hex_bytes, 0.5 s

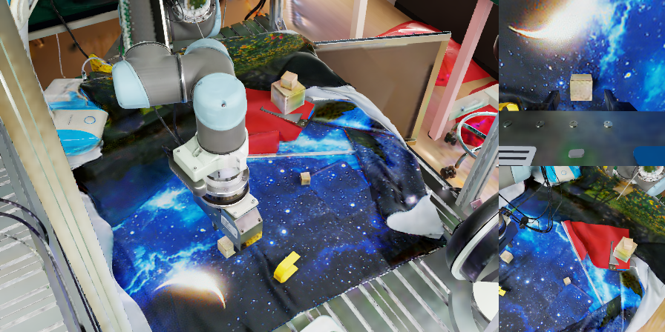R -44 880 594, -1 100 0, -62 0 78, 55. Camera 930, 0 75 66, 100 0 0

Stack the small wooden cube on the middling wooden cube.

8037F98B78008008007C0
